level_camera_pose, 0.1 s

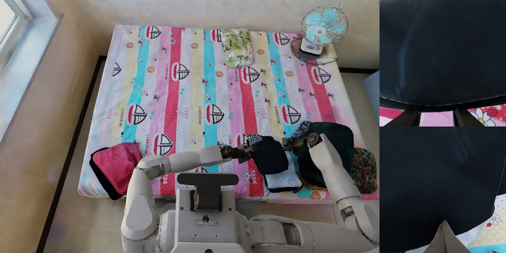R 576 1197 425, -45 89 6, 13 0 99, 0. L 383 1234 405, 79 60 14, 18 -1 -98, 33. Camera 1391, 1 90 43, 100 -1 0
R644799356455589506513500599000 L596808351579560514518499402033

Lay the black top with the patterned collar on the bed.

R637799360453588506512500599000 L592807355579559516520500402033
